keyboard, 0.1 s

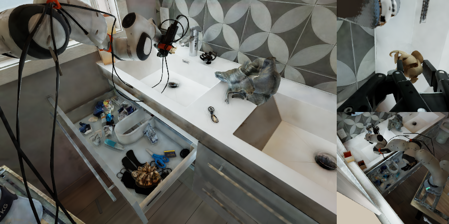R -4 387 927, 46 62 63, -40 78 -48, 30. Camera 434, -3 69 73, 100 5 0

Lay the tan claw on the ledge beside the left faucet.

> d2 f4 w4 x30
